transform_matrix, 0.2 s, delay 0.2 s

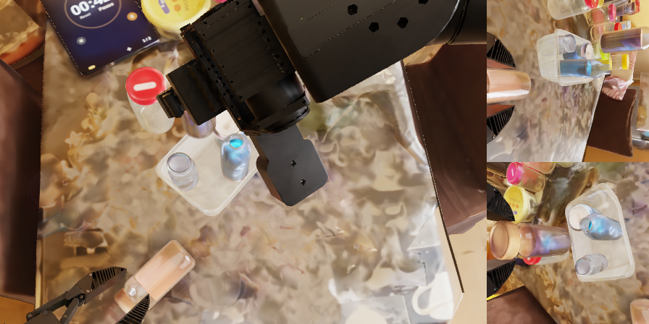R 424 46 242, 44 24 -87, -49 87 -1, 43. L 219 159 87, 56 -71 -42, -79 -62 0, 43. Camera 146 18 746, 33 -4 -94, -11 -99 0
right matrix: -0.753 -0.493 0.436 0.424 -0.431 0.870 0.239 0.046 -0.497 -0.007 -0.868 0.242; gripper: 0.043
left matrix: 0.259 -0.786 0.562 0.219 -0.335 -0.619 -0.711 0.159 0.906 -0.004 -0.423 0.087; gripper: 0.043

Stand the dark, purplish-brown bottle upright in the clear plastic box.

right matrix: -0.753 -0.498 0.430 0.423 -0.435 0.867 0.242 0.048 -0.494 -0.004 -0.869 0.225; gripper: 0.000
left matrix: 0.258 -0.785 0.563 0.219 -0.334 -0.620 -0.710 0.159 0.907 -0.005 -0.422 0.087; gripper: 0.042
